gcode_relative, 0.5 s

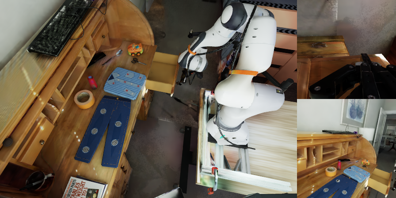R 240 -395 30, 24 20 -95, -3 98 20, 0. Camera 315 458 1109, 11 -52 -85, -98 -20 0

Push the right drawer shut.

G91 G1 X73.7 Y-2.8 Z-0.3 A-0.3 B-2.5 C0.0 S0.3
